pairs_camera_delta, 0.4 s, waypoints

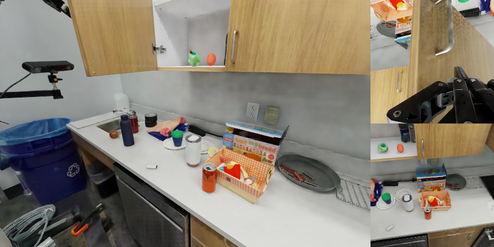R -355 -342 464, 68 44 58, -50 -30 81, 0. Camera 531, -2 -93 -38

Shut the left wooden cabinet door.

position x=+8 y=-16 z=-3 rotation rx=+2.0 ry=+2.1 rz=-0.2 grip=+1
